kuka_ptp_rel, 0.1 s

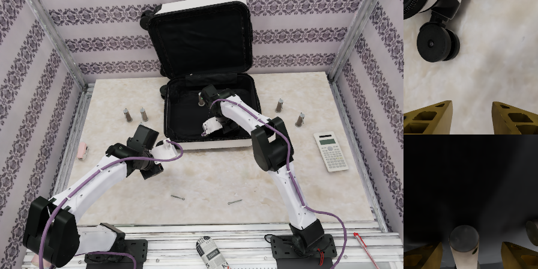R joints 29 140 122 -64 21 -80, 463 -103 39, 28 -25 -93, 92 34 18, 48. L joints -25 74 51 -43 -4 38, 266 178 114, 39 -12 -91, -84 -44 -30, 31. Camera -174 -15 977, 54 3 -84, -2 -100 -4

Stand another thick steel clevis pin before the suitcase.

R: GRIP(46.7)
L: PTP_REL {A1 -2.25, A2 1.56, A3 1.22, A4 -2.29, A5 -0.70, A6 1.03}
L: GRIP(30.3)
